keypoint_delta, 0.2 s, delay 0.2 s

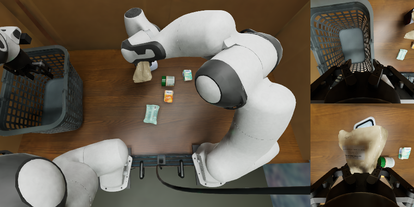R -70 756 511, 5 100 -5, 100 -5 3, 71. L -478 552 313, 0 100 -1, 100 0 4, 72. Camera 907, 0 94 33, 100 0 0

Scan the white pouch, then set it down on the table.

R549493574483496522492505524 L500500500495500500504500500
